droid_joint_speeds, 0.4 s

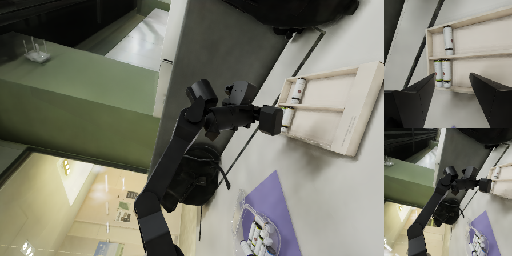R joints -17 142 125 -46 -4 48, 569 -164 114, 47 -8 -88, -80 -46 -39, 49. Camera 136 -392 381, 77 62 -15, 3 -28 -96

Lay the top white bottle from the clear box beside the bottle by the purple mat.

done
